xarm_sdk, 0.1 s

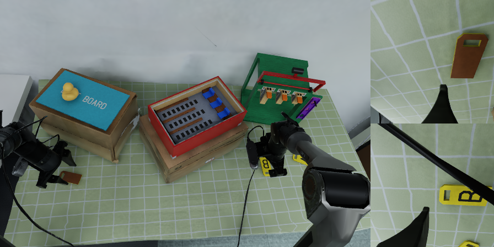R 339 -360 56, 1 -20 -98, 100 8 -1, 91. L 273 305 53, -9 -34 -94, 98 -18 -2, 55. Camera 5 2 849, 51 -7 -86, 1 -100 9
right.set_servo_cartesian([339.2, -360.5, 56.4, -179.6, 11.7, 94.8])
right.set_gripper_position(773)
left.set_servo_cartesian([273.2, 305.1, 53.2, -178.5, 20.3, 79.9])
left.set_gripper_position(465)

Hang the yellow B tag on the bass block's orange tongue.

right.set_servo_cartesian([339.5, -361.8, 53.7, -179.6, 11.8, 94.7])
right.set_gripper_position(775)
left.set_servo_cartesian([273.3, 305.0, 53.4, -178.5, 20.4, 79.9])
left.set_gripper_position(469)
